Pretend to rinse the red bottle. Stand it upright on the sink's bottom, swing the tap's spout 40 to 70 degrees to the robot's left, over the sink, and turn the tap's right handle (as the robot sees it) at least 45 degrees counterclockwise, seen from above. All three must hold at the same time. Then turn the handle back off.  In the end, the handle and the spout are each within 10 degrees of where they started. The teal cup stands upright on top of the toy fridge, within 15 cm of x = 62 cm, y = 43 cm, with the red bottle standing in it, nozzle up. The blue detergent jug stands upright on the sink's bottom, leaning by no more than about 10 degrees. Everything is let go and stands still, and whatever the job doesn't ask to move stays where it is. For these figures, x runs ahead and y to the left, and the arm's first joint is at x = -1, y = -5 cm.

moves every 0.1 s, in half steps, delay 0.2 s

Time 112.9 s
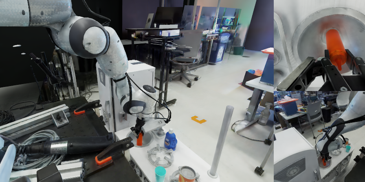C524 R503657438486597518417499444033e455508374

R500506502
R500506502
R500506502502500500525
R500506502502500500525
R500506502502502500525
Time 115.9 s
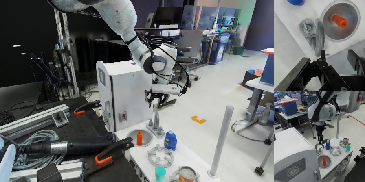C524 R525610444483598512402484493046e457481375

R511586511496506502500
R505570514
R505540514
R507514513
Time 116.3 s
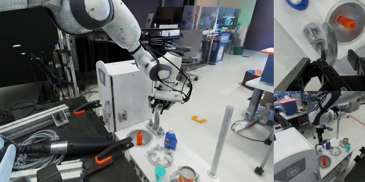C524 R527622443482598511402482497046e458494373

R507498511
R505492510
R503492506
R500494504
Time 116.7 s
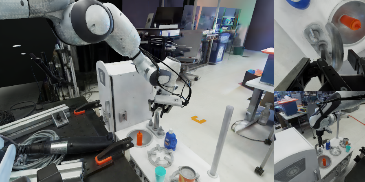C524 R528625444483598512402483497046e458501373

hold
hold
hold
hold
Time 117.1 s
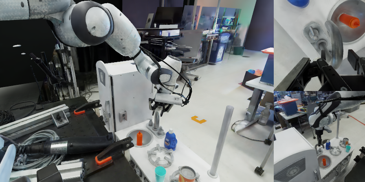C524 R528624445481598511402482498046e458502372

hold
hold
hold
hold
